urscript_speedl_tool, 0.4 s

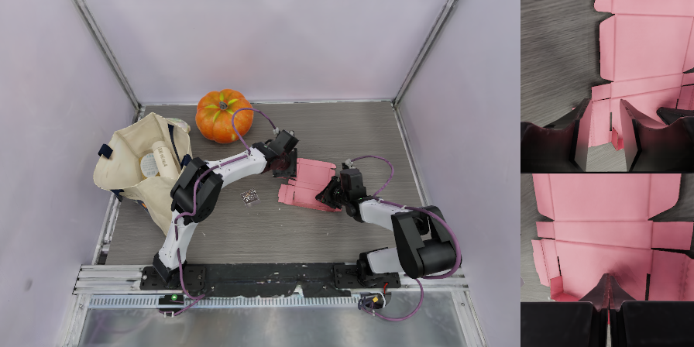R 198 943 446, -33 72 62, 83 53 -18, 0. L 94 908 520, 38 83 40, 92 -34 -19, 32. Camera 962, -2 87 50, 100 2 0

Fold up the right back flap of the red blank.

speedl(in_tool([0.000, 0.000, 0.000, 0.00, 0.00, -0.01]), a=5) # right
rq_move(255) # right
speedl(in_tool([-0.002, -0.001, 0.011, 0.00, 0.00, 0.00]), a=5) # left
rq_move(163) # left
